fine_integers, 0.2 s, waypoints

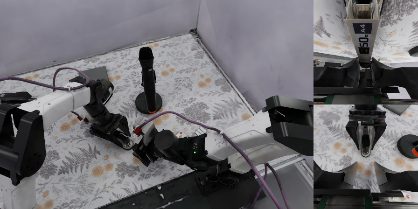R 184 -59 51, 69 59 -41, 65 -76 1, 55. L 237 -11 40, -28 -21 -94, 65 -76 -2, 46. Camera -124 -19 729, 55 -19 -82, -34 -94 -1
18445,-5857,5137,-22199,-8280,-14311,5548,23735,-1102,4006,28097,10347,-5209,4575

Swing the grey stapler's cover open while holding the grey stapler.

18444,-5859,5129,-22202,-8282,-14310,5560,23647,-1228,4158,27984,10269,-5209,4562
